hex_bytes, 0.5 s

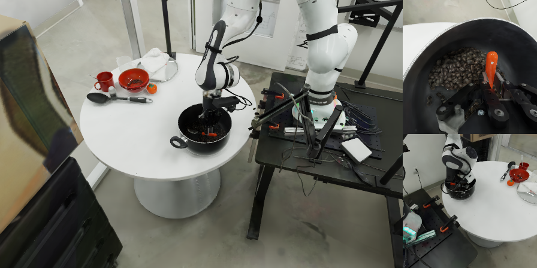R 28 1031 890, -7 86 -50, -74 -38 -56, 14. Camera 1104, 0 76 65, 100 1 0

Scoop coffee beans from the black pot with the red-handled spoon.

82086F881B8456A86FFE9
